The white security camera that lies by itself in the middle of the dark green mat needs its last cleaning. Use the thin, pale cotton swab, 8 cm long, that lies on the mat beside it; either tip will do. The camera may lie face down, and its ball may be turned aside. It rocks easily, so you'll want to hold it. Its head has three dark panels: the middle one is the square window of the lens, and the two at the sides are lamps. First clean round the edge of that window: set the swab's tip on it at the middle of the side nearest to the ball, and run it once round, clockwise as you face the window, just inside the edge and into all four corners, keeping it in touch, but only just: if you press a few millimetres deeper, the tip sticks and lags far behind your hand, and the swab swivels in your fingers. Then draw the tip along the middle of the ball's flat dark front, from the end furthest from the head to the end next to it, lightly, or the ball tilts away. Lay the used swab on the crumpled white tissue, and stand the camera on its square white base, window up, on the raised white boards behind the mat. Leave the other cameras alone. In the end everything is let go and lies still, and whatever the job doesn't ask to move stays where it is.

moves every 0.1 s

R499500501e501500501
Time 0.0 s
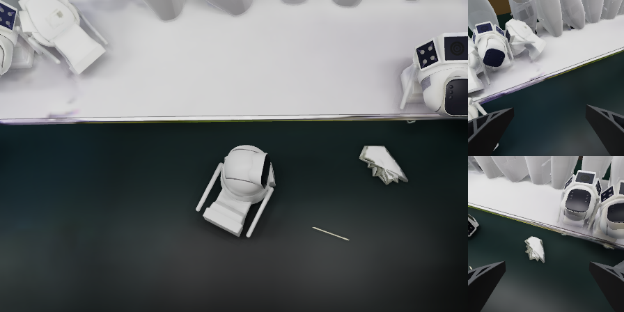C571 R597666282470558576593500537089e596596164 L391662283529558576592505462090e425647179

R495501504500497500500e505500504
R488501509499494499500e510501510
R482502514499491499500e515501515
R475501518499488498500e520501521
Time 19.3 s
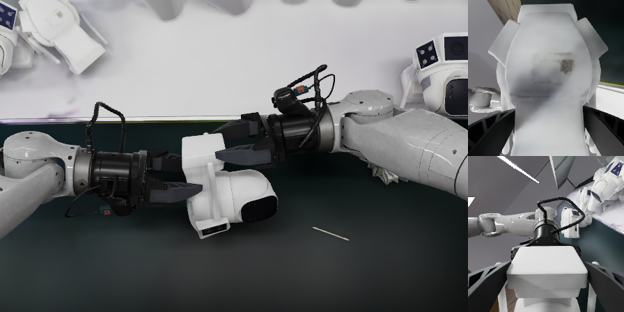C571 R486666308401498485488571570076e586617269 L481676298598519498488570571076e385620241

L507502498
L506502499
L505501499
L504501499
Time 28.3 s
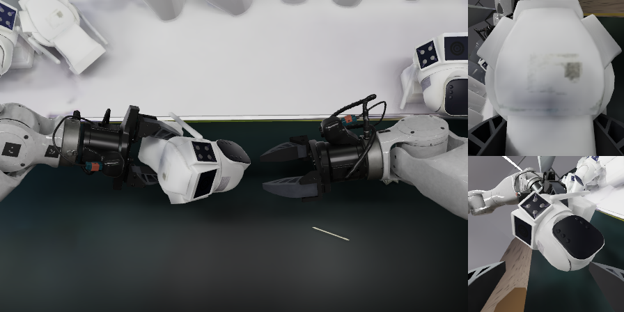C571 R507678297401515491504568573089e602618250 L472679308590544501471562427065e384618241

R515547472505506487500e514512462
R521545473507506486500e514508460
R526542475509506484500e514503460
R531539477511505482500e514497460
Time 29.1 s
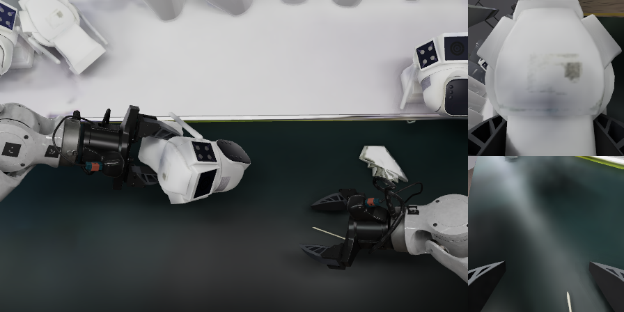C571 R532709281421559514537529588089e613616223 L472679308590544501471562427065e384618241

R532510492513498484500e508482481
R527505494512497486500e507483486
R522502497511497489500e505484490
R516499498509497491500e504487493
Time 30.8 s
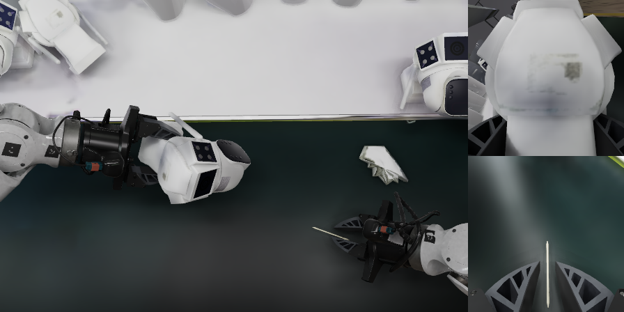C571 R545713279435572524535500594017e616609216 L472679308590544501471562427065e384618241

R500504500
R500504499
R500505500
R499505500
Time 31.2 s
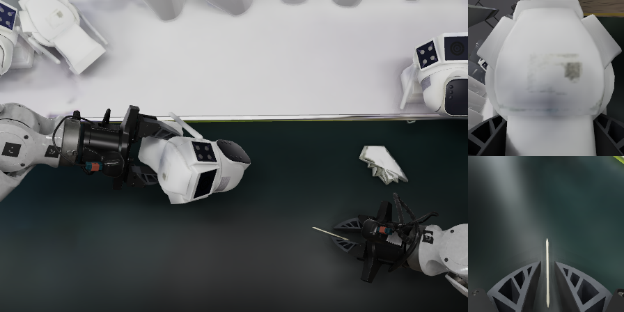C571 R545714279435572524535500594016e615610216 L472679308590544501471562427065e384618241

R499504500
R500504499
R500505499
R499506499
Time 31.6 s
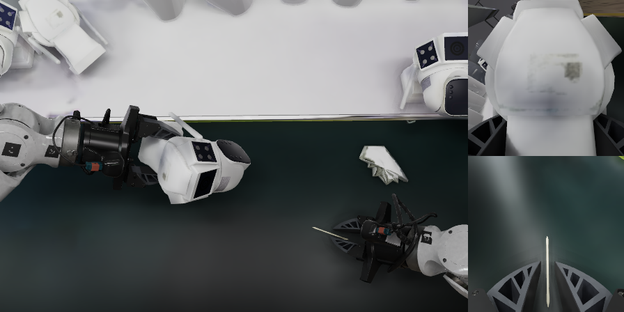C571 R545716279435572525535500594016e615612216 L472679308590544501471562427065e384618241

R499504500
R499503500
R500504500
R499503499
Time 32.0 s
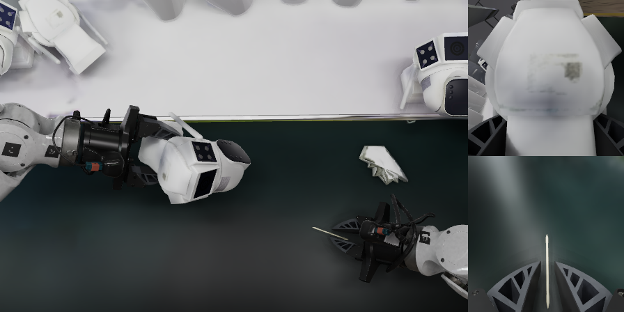C571 R545717279435572525535500594016e614613215 L472679308590544501471562427065e384618241

hold
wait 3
R500502499
R500502499500500500484
R500502499500500500484
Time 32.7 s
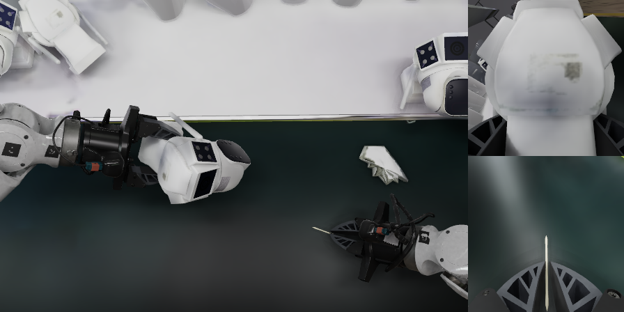C571 R545717280435572525535499594004e614614215 L472679308590544501471562427065e384618241

R500501498499500500495
R501501498
R501501498
R501502499
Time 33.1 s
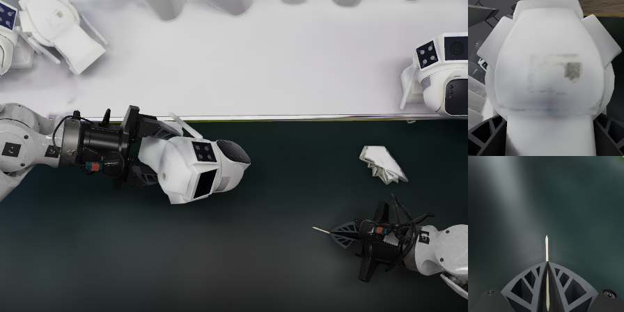C571 R544717280435572525535500594002e614613215 L472679308590544501471562427065e384618241

R493487500
R486473501
R476464504504502506499
R473466505506505511499
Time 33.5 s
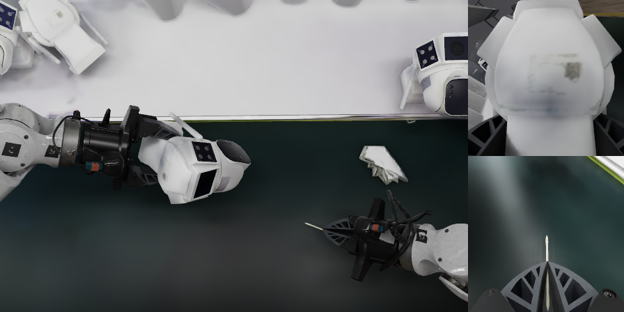C571 R538707280432568528538500592002e616609216 L472679308590544501471562427065e384618241

R471471502505507513499
R470471504505507513499
R469472504505506513499
R468472505506506512499
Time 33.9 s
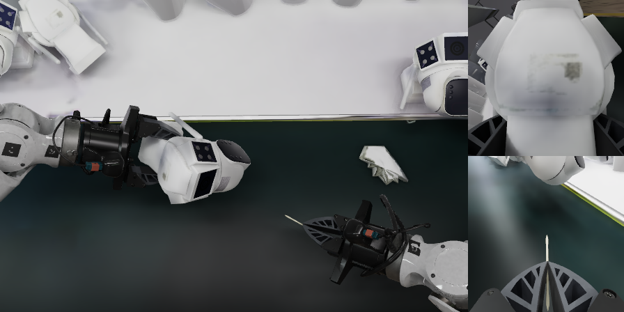C571 R526697281424553539547502588002e616608214 L472679308590544501471562427065e384618241

R467473505506507513499
R466472504506507514499
R466474503505507513499
R466474504505506513499
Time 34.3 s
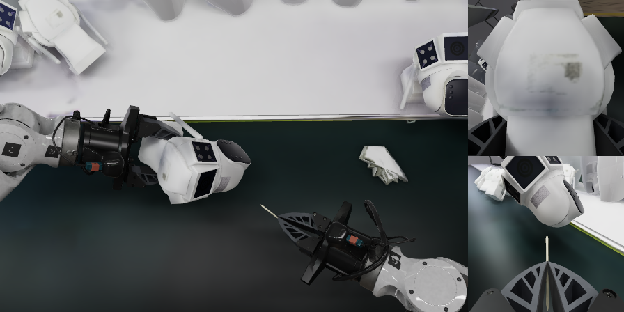C571 R513686283421535550555504584002e613615211 L472679308590544501471562427065e384618241

R465473504505506514499
R466474505505507514499
R466474504505507514499
R466474504505507514499
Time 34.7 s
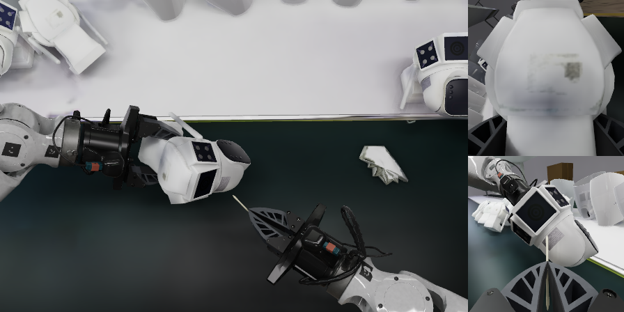C571 R499676284421517559561510579002e608625207 L472679308590544501471562427065e384618241

R479483503503504508499
R493493501501502503499
R501498502
R500498501
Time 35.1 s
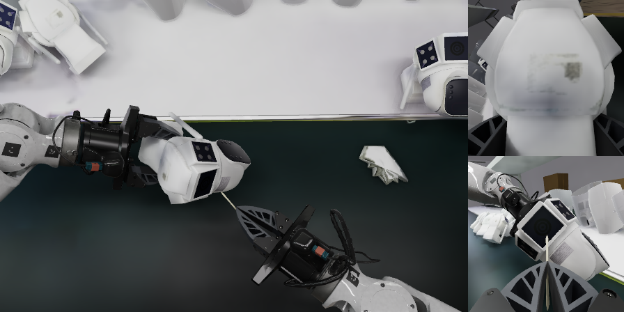C571 R496674284422512561563511577002e605629205 L472679308590544501471562427065e384618241

R500498501
R500498501
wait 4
R500501502500500500504
R499503504
R498504505
R499504504
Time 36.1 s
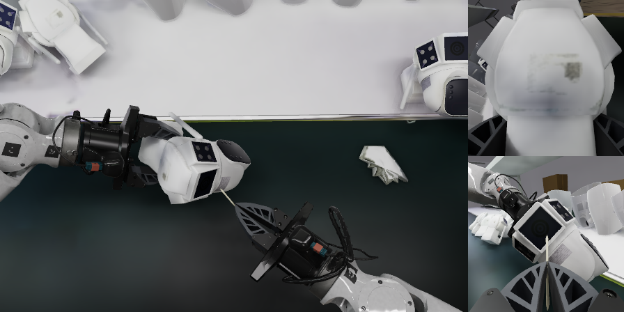C571 R495674286422512562563511577002e604630205 L472679308590544501471562427065e384618241

R498503503
R498503503
R498503503
R498504502
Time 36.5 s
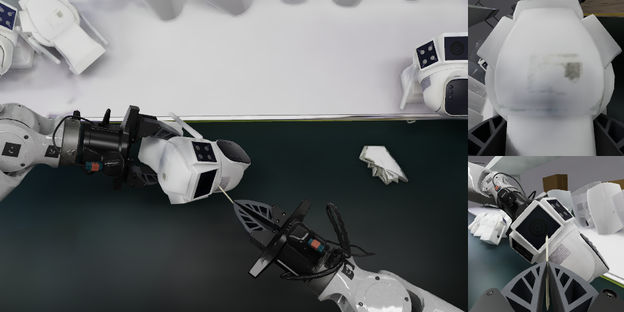C571 R495675287422512562563511577002e603632205 L472679308590544501471562427065e384618241

R498504502
R497503502
R497503502
R497503502
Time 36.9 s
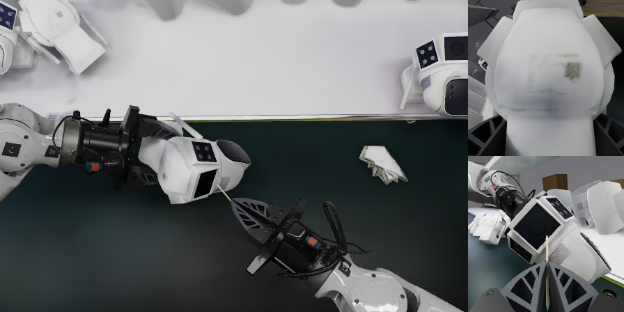C571 R494676288422512562563511577002e602633206 L472679308590544501471562427065e384618241

R497503502
R497502502
R497502502
R496503502
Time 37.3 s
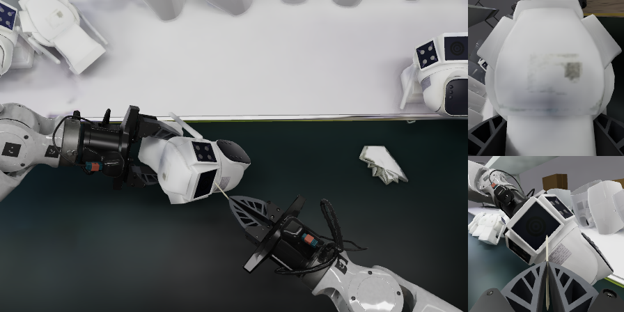C571 R493676289422512562563511577002e601635206 L472679308590544501471562427065e384618241

R497503501
R498502500
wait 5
R499502498
R499503497
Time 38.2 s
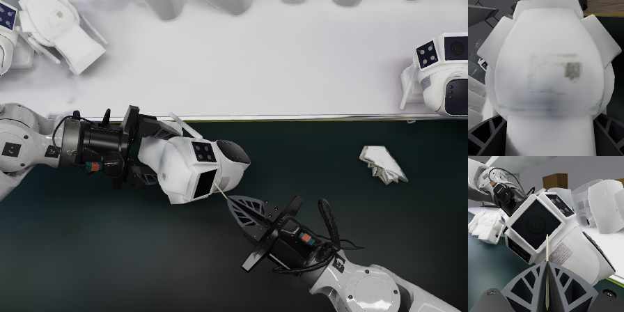C571 R492677289422512562563511577002e601635206 L472680308590544501471562427065e384618241

R499503496
R499503496
R499504496
R499504497
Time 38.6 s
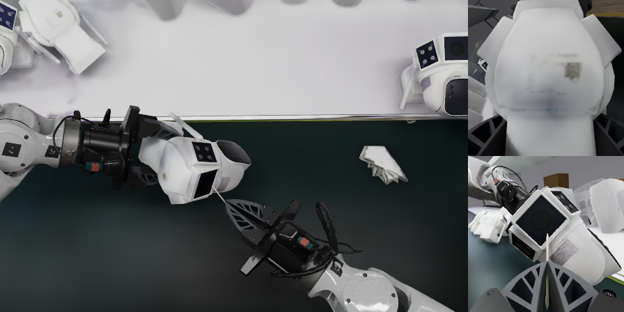C571 R491678288422512561562511577002e600636206 L472679308590544500471562427065e384618241

R500504497
R500503497
R499503496
R500503497
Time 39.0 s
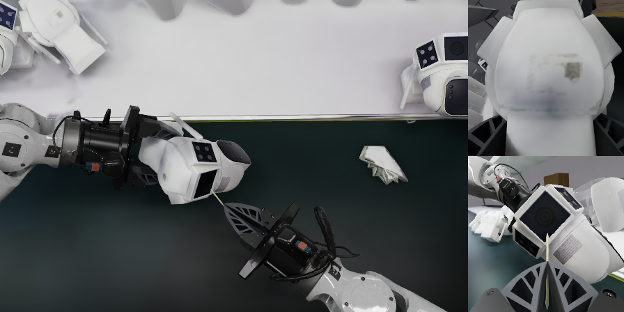C571 R491679286422512561562511577002e600636205 L472679308590544500471562427065e384618241

R500504497
R500504498
R500503498
R501502499
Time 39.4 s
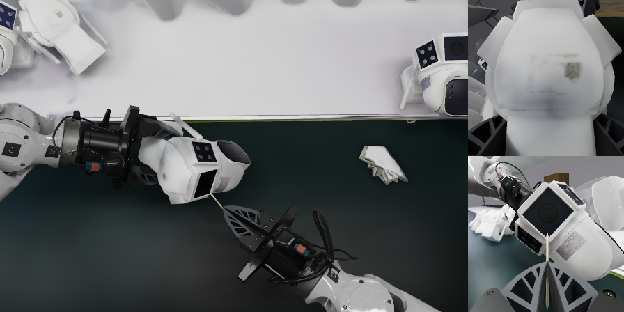C571 R490680285422512561562511577002e599636205 L472679308590544501471562427065e384618241

R501502499
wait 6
R499499500
R497498499
R496496498
R496495498
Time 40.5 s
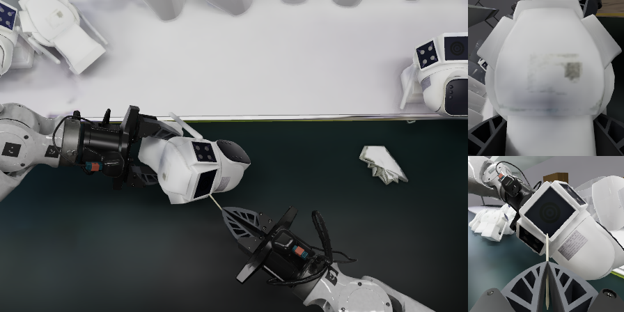C571 R490680285422512562563511577002e599637204 L472679308590544501471562427065e384619241

R496495498
R496495498
R495495498
R495495498
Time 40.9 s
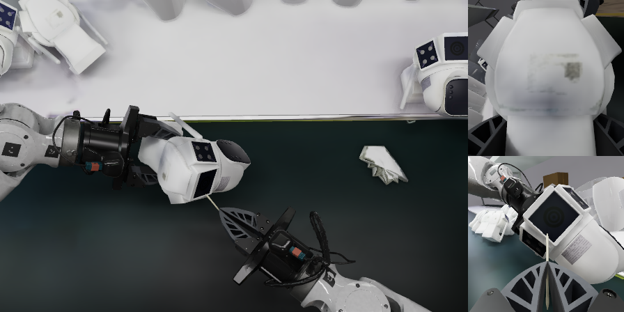C571 R488678284422512562563511577002e599637204 L472680308590544501471562427065e384619241

R495495497
R496495498
R496495498
R496495498
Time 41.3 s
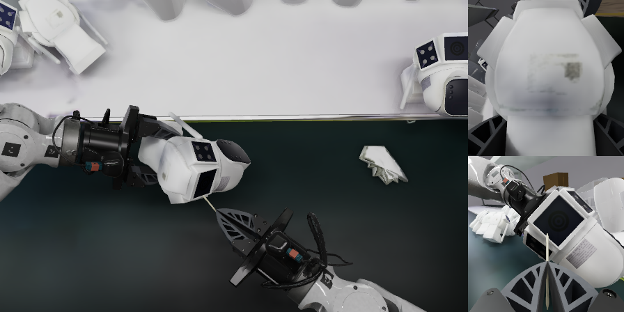C571 R487677284422512562563511577002e599637204 L472680309590544501471562427065e384619241

R495494497
R494493497
R496495498
R495495497
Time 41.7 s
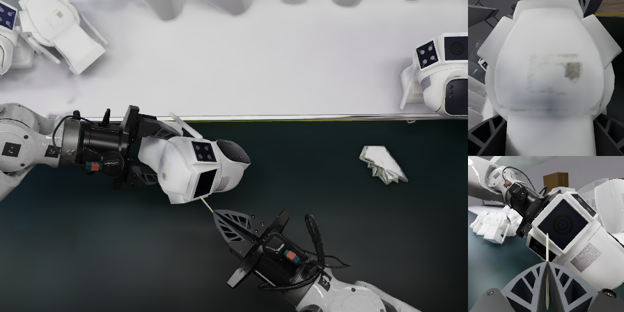C571 R486676283422512562563511577002e599637203 L472679308590544501471562427065e384619241

R494494497
R495495497
R496496498
R496495498
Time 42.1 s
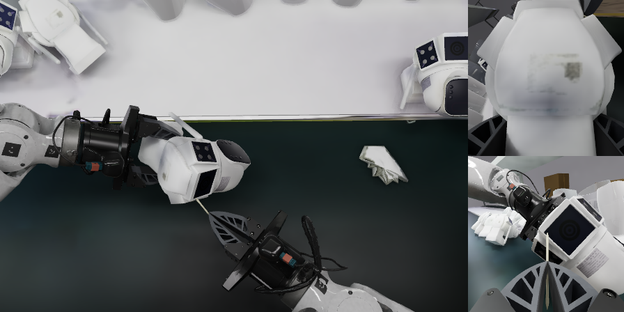C571 R485674282422512562563511577002e598637203 L472679308590544501471562427065e384619241

R499497501
R500496502
R501495505
R502494507
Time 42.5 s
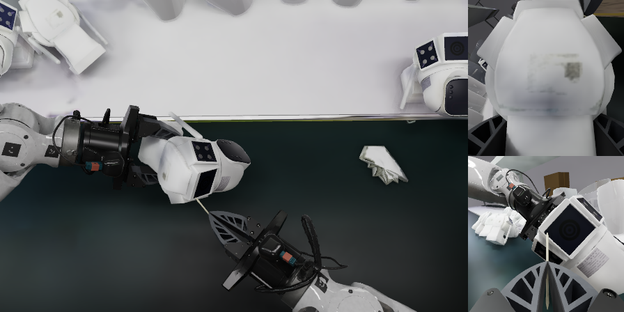C571 R485674283422513561563512577002e599637203 L472679309590543501471562427065e384618241

R503493508
R503494507
R502495505
R502495505
